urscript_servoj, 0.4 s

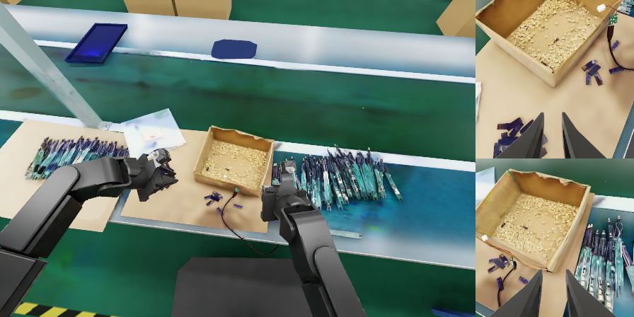R joints 19 -2 20 -110 -2 -7 44, 419 -53 106, 70 26 -66, 20 -97 -17, 25. L joints 2 -36 -14 91 22 -51 -35, 454 207 86, 33 -58 -75, -90 -42 -7, 19. Torso joints 27. Base. Camera 218 27 620, 49 0 -87, 2 -100 0
servoj([0.3263, -0.0339, 0.3414, -1.9200, -0.0297, -0.1156, 0.7655]) # right
rq_move(191) # right
servoj([0.0334, -0.6214, -0.2519, 1.5916, 0.3757, -0.8978, -0.6035]) # left
rq_move(208) # left
set_torso([0.027])
set_base([0.000, 0.000, 0.0000])

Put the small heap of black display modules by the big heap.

servoj([0.3301, -0.0478, 0.4326, -1.8662, -0.0687, -0.1698, 0.7179]) # right
rq_move(186) # right
servoj([0.0744, -0.6547, -0.3249, 1.5774, 0.3766, -1.0262, -0.5825]) # left
rq_move(205) # left
set_base([0.000, 0.000, -0.0001])
